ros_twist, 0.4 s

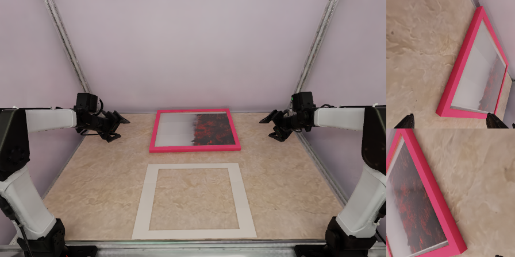R 460 -321 124, 59 42 -69, -40 -59 -70, 69. L 463 319 125, 59 -43 -68, 40 -58 71, 70. Camera -174 3 649, 77 0 -64, 0 -100 -1

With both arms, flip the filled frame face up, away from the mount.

finished: true
